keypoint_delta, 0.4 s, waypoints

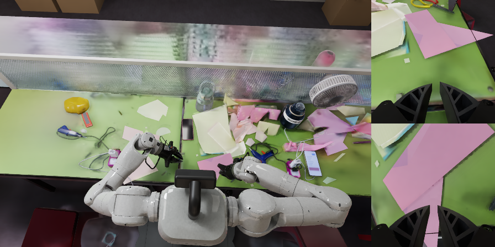R 205 1161 369, -35 91 22, 83 41 -39, 12. L -17 1155 453, 71 70 -9, -13 0 -99, 21. Camera 1212, 1 86 51, 100 -1 0

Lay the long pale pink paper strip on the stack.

R500489503534510516545507502 L439477538485512489491510503
